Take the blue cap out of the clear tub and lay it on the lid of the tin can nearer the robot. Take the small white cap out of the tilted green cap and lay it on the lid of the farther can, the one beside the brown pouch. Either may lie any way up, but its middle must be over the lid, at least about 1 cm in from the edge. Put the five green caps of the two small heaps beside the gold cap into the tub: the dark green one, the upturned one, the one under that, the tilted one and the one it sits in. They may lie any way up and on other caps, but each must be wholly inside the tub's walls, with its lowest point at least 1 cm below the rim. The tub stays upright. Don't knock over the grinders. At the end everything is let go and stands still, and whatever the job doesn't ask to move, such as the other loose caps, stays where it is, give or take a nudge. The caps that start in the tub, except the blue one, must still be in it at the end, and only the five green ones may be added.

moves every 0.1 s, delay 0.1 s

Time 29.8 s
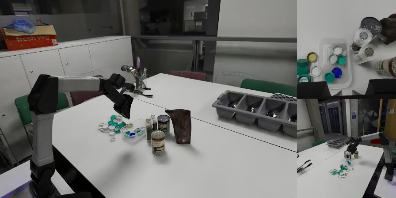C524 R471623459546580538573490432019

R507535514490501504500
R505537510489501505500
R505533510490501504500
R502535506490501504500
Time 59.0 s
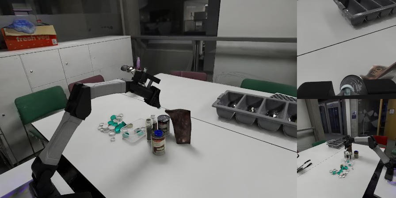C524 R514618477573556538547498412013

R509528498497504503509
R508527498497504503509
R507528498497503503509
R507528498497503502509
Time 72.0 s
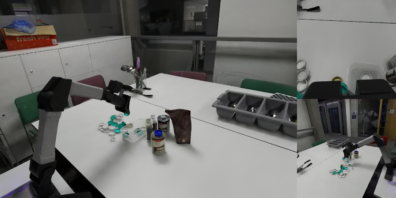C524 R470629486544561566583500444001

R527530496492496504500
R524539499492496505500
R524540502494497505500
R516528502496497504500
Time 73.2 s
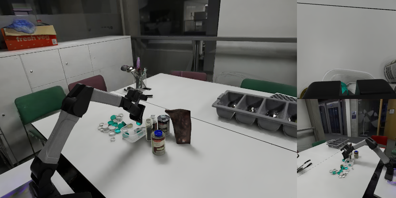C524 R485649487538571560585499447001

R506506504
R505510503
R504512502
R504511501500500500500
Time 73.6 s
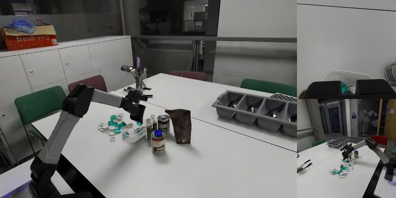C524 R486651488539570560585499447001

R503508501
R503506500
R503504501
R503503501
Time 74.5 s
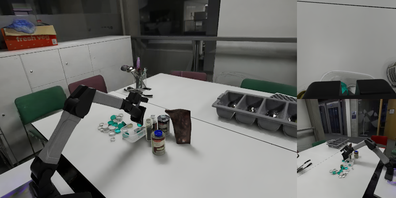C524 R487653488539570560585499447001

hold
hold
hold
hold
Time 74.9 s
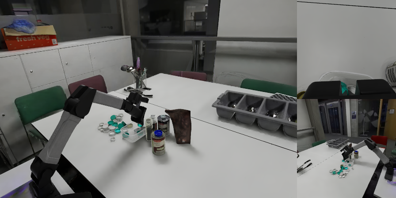C524 R487653488539570560584499446001

hold
R499500500500499500520
R499500500500499500520
R499500500500500500517
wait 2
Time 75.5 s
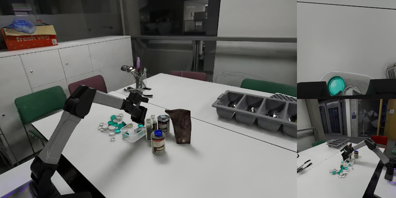C524 R487653488539570560585499447020

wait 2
R498478502502500499500
R497456504504500497500
R488445501503503499500
R480435498501506501500
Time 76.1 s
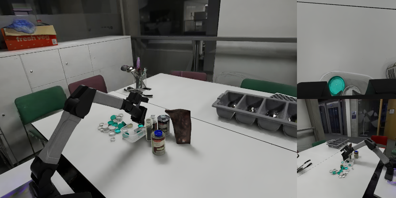C524 R487652488538570560585499447019

R468436497501509503500
R458445496500510505500
R454461492498511507500
R452481486494513509500
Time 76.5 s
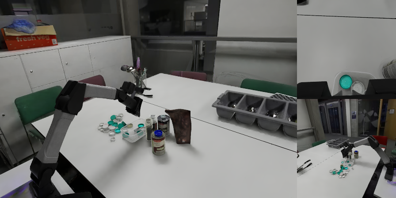C524 R479636490541569560582501443019

R451495482492514511500
R452502480491514511500
R454512480490514511500
R459517482490515511500
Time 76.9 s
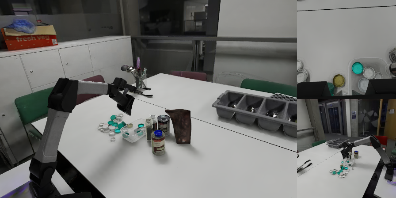C524 R466635489540576552576504435019

R463521483490515510500
R473516485492512508500
R479522485492510507500
R484527485492508506500
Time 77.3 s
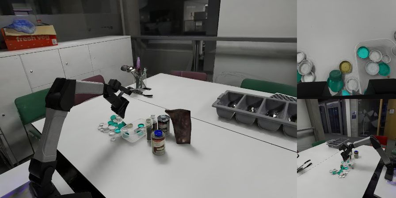C524 R456638487539581543569506428019

R486531486492507506500
R485533487492506505500
R485529489493505505500
R487521490494503503500
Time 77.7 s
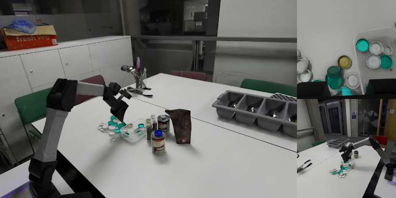C524 R454644486538584538565506424019

R491516492496503502500
R493516492496502502500
R493517493496502502500
R494518494496502502500
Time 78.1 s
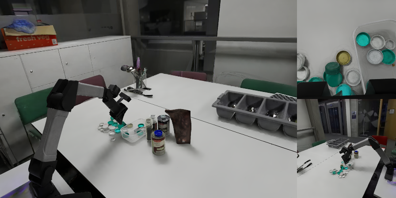C524 R453647485537586536564505423019

R494518495496502502500
R494516495497502501500
R494513495497502501500
R494510496
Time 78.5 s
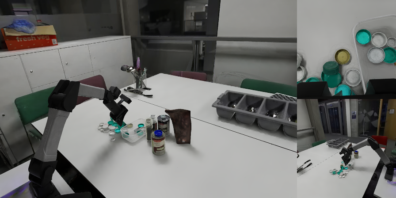C524 R452650484536587534563505422019

R495508496
R495508496
R495508496
R495508496
R495507496
R496506497
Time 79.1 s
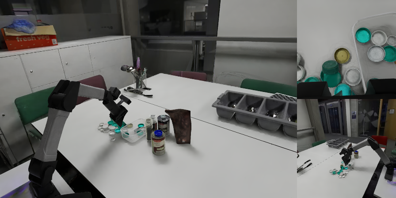C524 R452651484536587533562504422019

R498503498
hold
hold
hold
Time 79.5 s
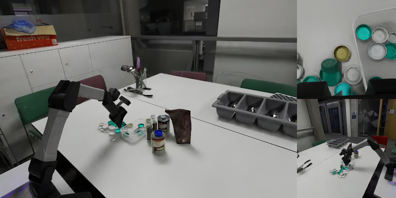C524 R451653483536588532562503421019

R500505497498500497500
R499510496497500495500
R498512495496500494500
R499510498497499494500
R502506501499499495500
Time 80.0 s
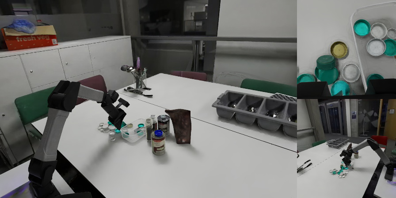C524 R450656481539588528562498421019

R504505501500500495500
R504505500499500495500
R503507500499500496500
R502506501499499497500
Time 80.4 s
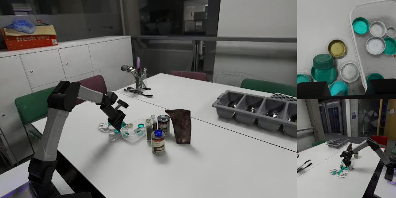C524 R450658480542587526561494421019

R502505501
R502503501
R502501502
R502500502
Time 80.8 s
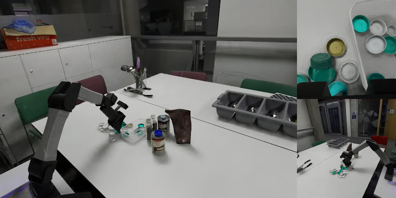C524 R450660480543586525561493421019

R502499502
R501499502
R501499502
hold
hold
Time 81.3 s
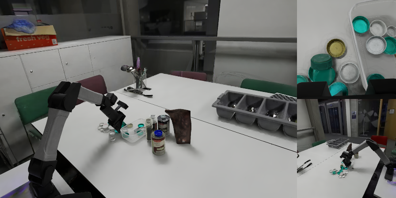C524 R450660480544586526561493421019

hold
hold
hold
R500500500499500499481
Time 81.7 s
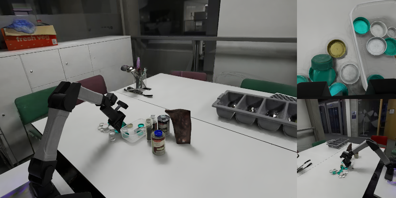C524 R450659480544586526561493421019

R500500500499500500481
R500500500500500500493
hold
hold
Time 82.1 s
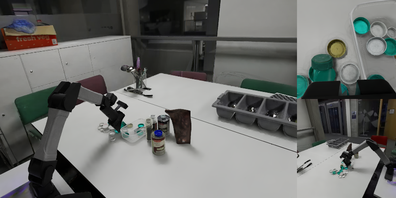C524 R450659480545586526561492422002

hold
R502479502503500499499
R505458504505500498499
R510441505506499497499
R516425506507498497499
R532418510509495495499
R528434506508496496499
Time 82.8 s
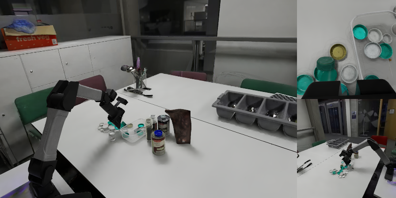C524 R452651482545585528563492423002

R537444501506495496499
R538463494502495498499
R542471496502494497499
R546480497503494497499
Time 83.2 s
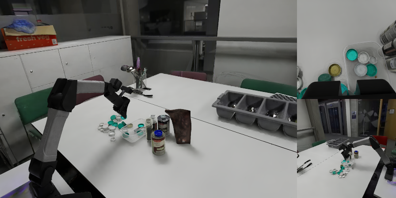C524 R464635485548580536565494425002

R531495496500495499499
R527511500499494500499
R527519505500494499499
R532522509502493498499
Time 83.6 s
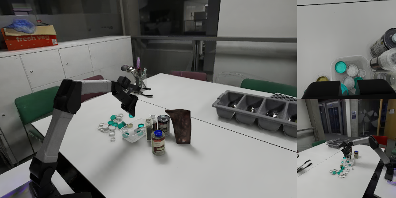C524 R476635483549579537567493427002

R528515509503494498499
R526513508504496497499
R521509510505497497499
R517509513505496497499
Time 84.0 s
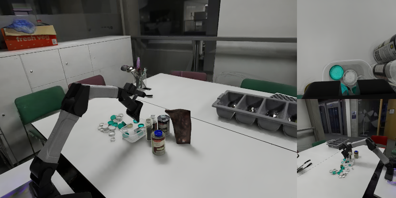C524 R482645484546580538571492430002

R514510513504497498499
R513509510504498498499
R512502507504499498499
R511498505504499498499
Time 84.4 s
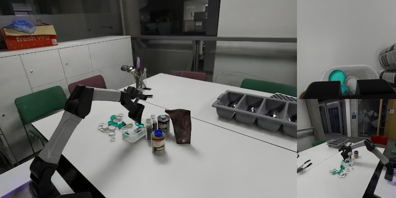C524 R484651486545580540573492433001

R510498504504500498499
R509502503503500499499
R507506501
R506509499
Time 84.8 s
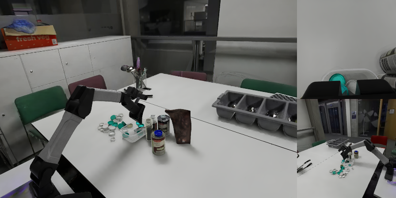C524 R485651488547578542574492433002

R506509499
R506507498
R505505497
R504503497
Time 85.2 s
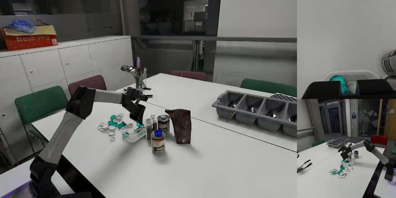C524 R485653488547578542574492433002

R504502497
R504502497
R504502497
R504502497
R502501497
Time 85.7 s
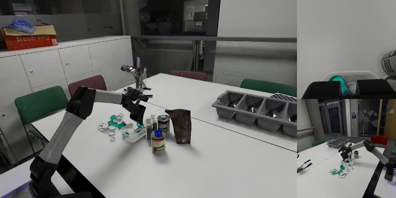C524 R486653488547578542574493433002

R501501499
hold
hold
hold
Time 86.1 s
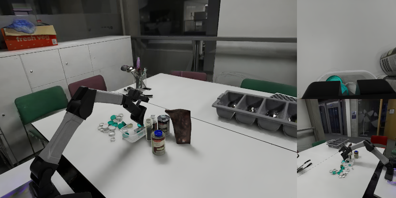C524 R487654487547578542573493432002

hold
R499499501500500500540
R499499501500500500540
R499499501500500500536
R499499501500500500514
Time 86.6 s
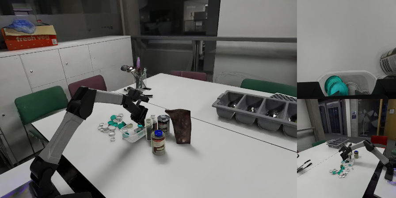C524 R487654487547578542573493432038

hold
hold
hold
hold
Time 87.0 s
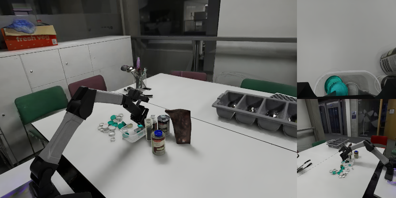C524 R487654487547578542573493432043

hold
R499476503502500498500
R498453506504500497500
R488440510505503498500
R479429516505506499500
R467432520507508500500
R459441521507510500500
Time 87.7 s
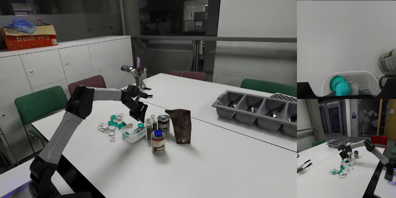C524 R484646490547578542572494431043

R456454516507511501500
R459474512506513501500
R463487510507514500500
R465495509507514500500
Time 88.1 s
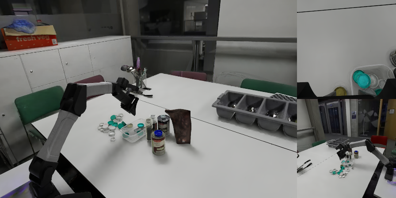C524 R470639498548577542568498427043

R475493508507512499500
R483493510509511498500
R491493510510510497500
R494497507509509497500
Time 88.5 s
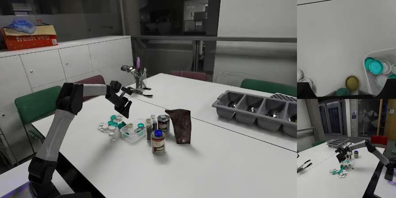C524 R460645499550577539562499421043

R494495508508507497500
R494491510508506496500
R497486510508504496500
R498488508506504497500
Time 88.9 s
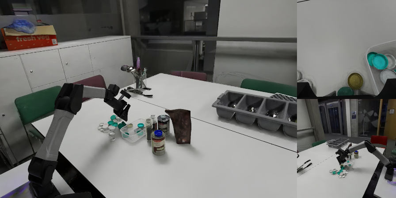C524 R458649500553576538558501418043

R500490505505503498500
R501492504505503498500
R500496504504502498500
R499499503503502498500
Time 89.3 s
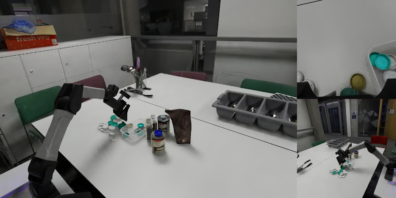C524 R458650501554575539557502418043

R499499503503502498500
R499498503503502498500
R498497502502502499500
R498496502502502499500
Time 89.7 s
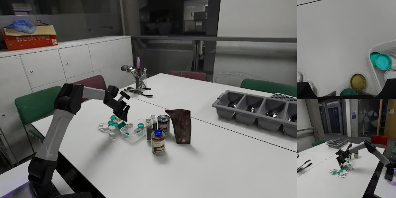C524 R458651501554574539556502417043

R498495502502502499500
R498495502
R498495502
R498496502
R499496501
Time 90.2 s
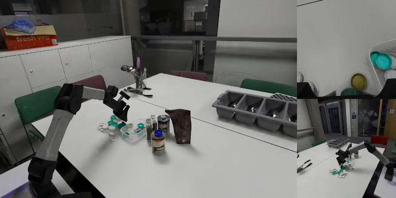C524 R457651502555574539556503417043

R500496500
R501496500
R502495500
R501495501
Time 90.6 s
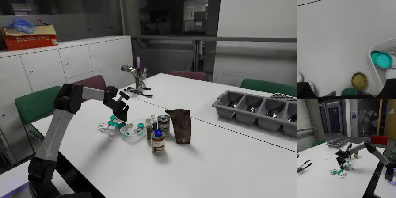C524 R457651502555574539555503417043

R501495501
R502500499500500500507
R502505498499500500507
R503508498
R502511497498500501500
R502513496497501501500
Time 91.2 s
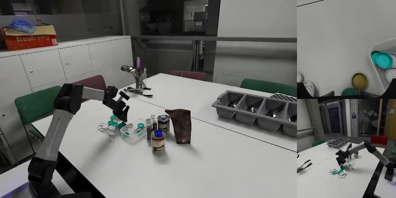C524 R457651502555573539555503417050

R502516496497500501500
R502517496496500501500
R502519495496500501500
R501521495495500502500
R501521495495500502500
R501521495495500502500
R501521495496500502500
R501520495496500501500
R500517496496500501500
R500511497
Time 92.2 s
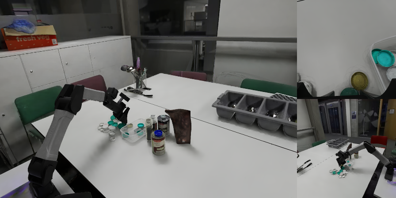C524 R457655501555575537555501416050

R501503499
R501497500
R501496501
R501496501
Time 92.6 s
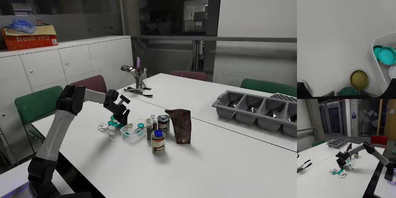C524 R457658500554576536555500416050

R501496501
R501497501
R501498500
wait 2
R500499500500500500476
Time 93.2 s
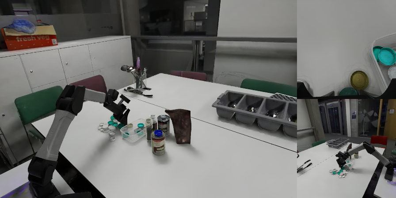C524 R457657501555576536555500416050

R500499500500500500476
R500499500500500500488
R500499500501500500494
R500499500501500500494
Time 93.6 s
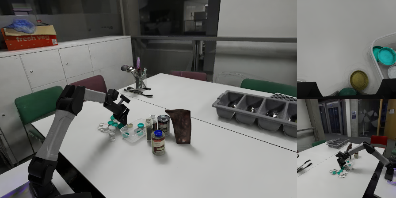C524 R457657500555576536555500416034

R500499500501500500494
R504477503503500499504
R507456505505500498500
R512441501505500498500
R517428496505500498500
R521424481505499498500
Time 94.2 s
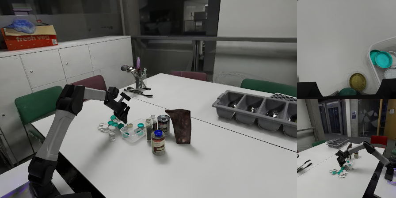C524 R459651501555575536554500416034

R522427469503499499500
R521449459
R519472456
R511494461497496501500
